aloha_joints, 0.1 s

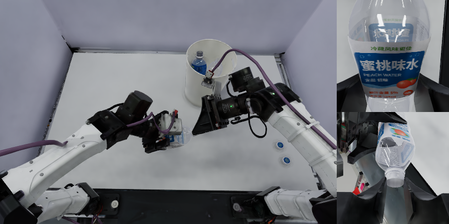R joints 26 83 77 -56 -46 14, 207 -61 240, -2 79 -61, 40 -55 -73, 27. L joints -40 75 58 -35 33 35, 201 43 160, 5 -73 -68, -100 -7 0, 54. Camera -27 29 799, 47 0 -88, 2 -100 1
[-0.699, 1.318, 1.008, -0.610, 0.574, 0.615, 0.58, 0.453, 1.447, 1.336, -0.980, -0.806, 0.245, 0.29]

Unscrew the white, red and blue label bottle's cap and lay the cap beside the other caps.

[-0.696, 1.317, 1.005, -0.588, 0.585, 0.620, 0.16, 0.516, 1.389, 1.352, -0.992, -0.778, -0.425, 0.00]
